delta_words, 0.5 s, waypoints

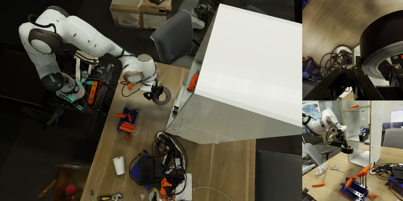R 27 991 324, 18 93 -33, 89 -1 45, 29. Camera 1271, 0 95 30, 100 0 0

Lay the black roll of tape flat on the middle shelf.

R right 19 up 94 away 12 tipnear 5 ccw 11 tipright 1 close 29
